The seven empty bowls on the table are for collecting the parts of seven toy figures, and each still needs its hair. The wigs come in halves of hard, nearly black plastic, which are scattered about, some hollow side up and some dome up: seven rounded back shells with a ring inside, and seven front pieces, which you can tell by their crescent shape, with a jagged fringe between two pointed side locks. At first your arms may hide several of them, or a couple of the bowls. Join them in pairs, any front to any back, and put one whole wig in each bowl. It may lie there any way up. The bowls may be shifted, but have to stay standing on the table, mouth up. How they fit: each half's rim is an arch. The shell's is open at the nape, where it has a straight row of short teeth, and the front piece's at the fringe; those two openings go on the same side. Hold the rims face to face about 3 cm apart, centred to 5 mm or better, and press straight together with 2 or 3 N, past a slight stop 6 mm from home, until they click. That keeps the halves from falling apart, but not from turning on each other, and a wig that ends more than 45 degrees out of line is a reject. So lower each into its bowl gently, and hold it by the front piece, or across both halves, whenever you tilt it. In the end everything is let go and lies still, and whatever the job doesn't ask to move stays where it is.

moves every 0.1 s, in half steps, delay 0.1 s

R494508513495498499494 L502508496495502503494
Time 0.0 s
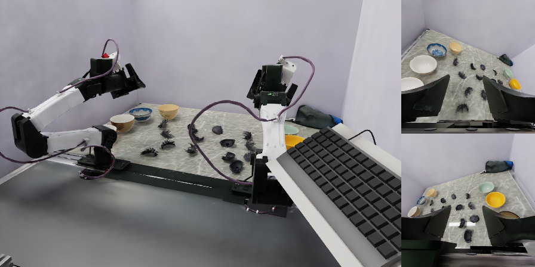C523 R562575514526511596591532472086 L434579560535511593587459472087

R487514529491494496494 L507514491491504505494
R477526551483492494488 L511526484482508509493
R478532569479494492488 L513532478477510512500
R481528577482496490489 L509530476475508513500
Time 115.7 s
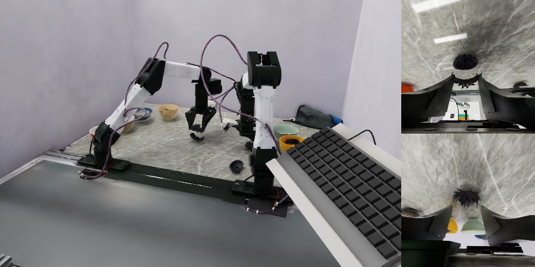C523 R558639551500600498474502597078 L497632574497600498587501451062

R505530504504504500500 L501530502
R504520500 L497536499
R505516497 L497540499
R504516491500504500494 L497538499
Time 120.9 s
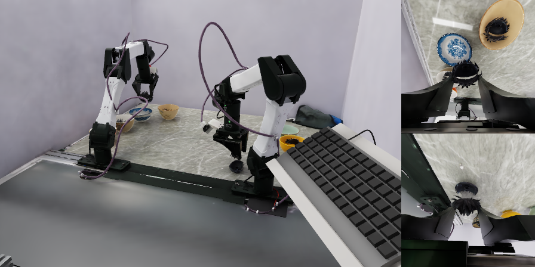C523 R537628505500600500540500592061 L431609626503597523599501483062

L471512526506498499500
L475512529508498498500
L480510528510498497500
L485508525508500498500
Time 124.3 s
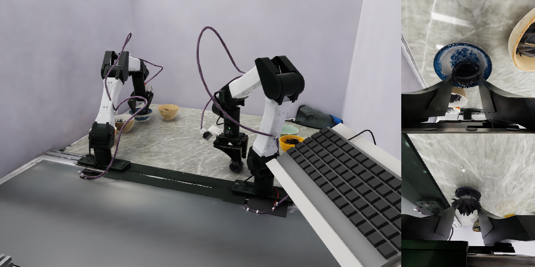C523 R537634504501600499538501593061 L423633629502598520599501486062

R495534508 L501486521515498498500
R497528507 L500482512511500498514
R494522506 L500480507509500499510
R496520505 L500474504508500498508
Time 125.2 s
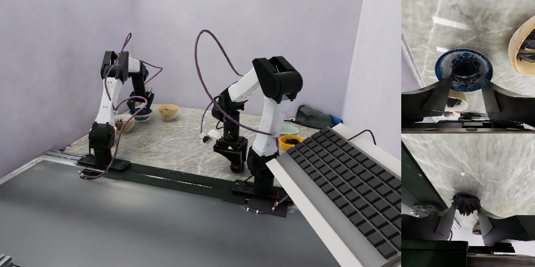C523 R537638504501600499537500593061 L423633631502597524599501486072

R494508506 L497396467
R494496506 L494408448503500498507
R494482506 L493424434502500499507
R496470505 L491438415497498499506
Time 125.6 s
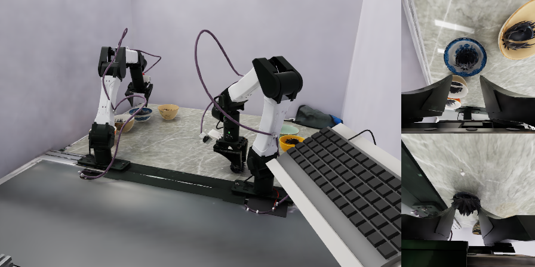C523 R537638504501600499537500593061 L423621628502596527599501486073

R499454510503498501500 L488444402
R502438515504500502500 L488446402496498500500
R504428519504502502500 L488450402
R505442513 L491462426
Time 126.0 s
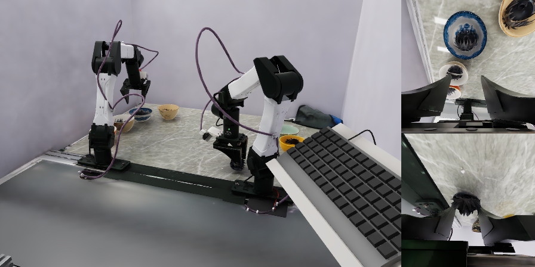C523 R537634505501600499537500593061 L421613615502597526599501486078

R521450520503508501500 L492466423496498500500
R534454529501516502500 L490466420
R543450542504522502500 L489466404493498500500
R531458540505514501500 L491468422493498500500
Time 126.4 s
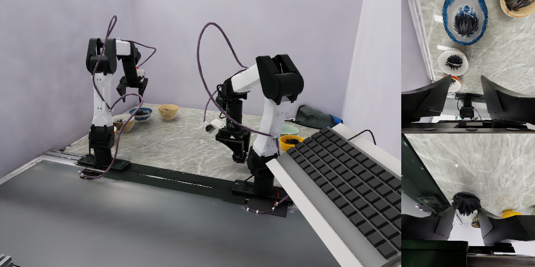C523 R539629507501600499542500591061 L420608606502597526599501486078

R536464544503516501500 L491470422
R545468548500520500500 L490484417493498500500
R555466558501526502500 L488494405491498501500
R562464568505530501500 L490498408491498501500
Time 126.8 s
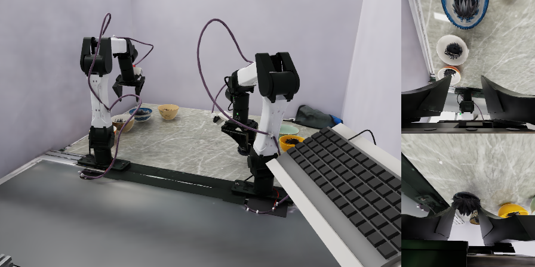C523 R546624515500600501555499583061 L418604594502597525599501486078

R559464567505528501500 L491502419494498501500
R557466564504528502500 L492512428493498500500
R558466566505528501500 L494516443493498500500
R560466565504530502500 L494512459
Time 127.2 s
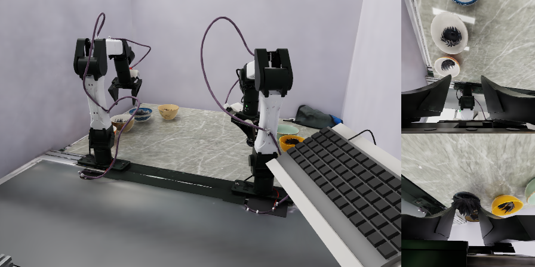C523 R555620525499600504569498572061 L417604582502597523599501486078

R557468564503530501500 L497508472
R560468565504532502500 L498504480
R558468563505536501500 L497502488
R558468558505536501500 L499500494
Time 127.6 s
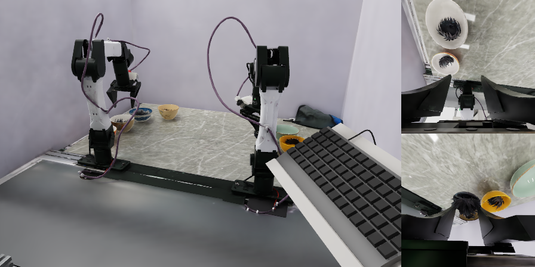C523 R565617536500600506579497561061 L416606578502598521599501486078

R559466560505538501500 L499500494
R560466562503538501500 L499500494
R558468558503538501500 L499500494
R560468557503540501500 L500500496
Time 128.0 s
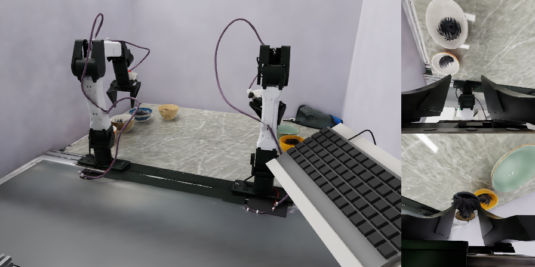C523 R574614546500600508589496546061 L416606578502598521599501486078

R561470555503540501500 L501500495
R559468551503540501500
R561478552503542501500
R555484546501542502500
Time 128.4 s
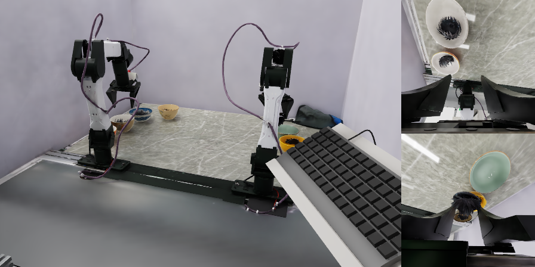C523 R583611557502599511596495529061 L416606578502598522599501486078

R550490540501540502500
R535492523498530501500
R527496514500526500500
R523496512500524500500
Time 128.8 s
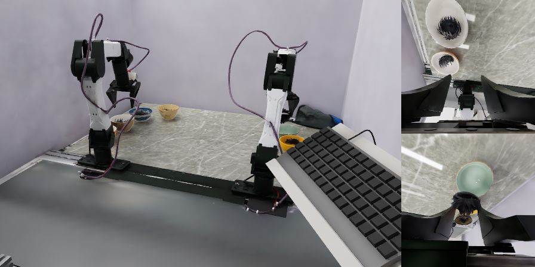C523 R590611565502599512599496513061 L416606578502598522599501486078

R525496515502522499500
R528498516502522499500
R526500512501520497500
R522498510501518497500
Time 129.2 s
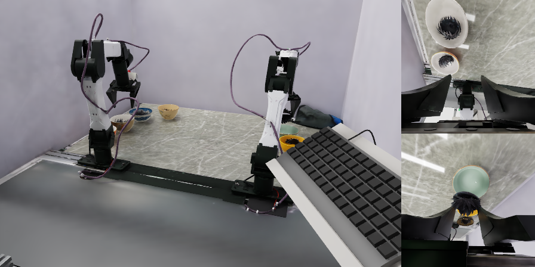C523 R593612567502599512600497505061 L416606578502598522599501487078

R519494508502514496500
R519492508502512496500
R521494508502514496500
R524494509502514496500
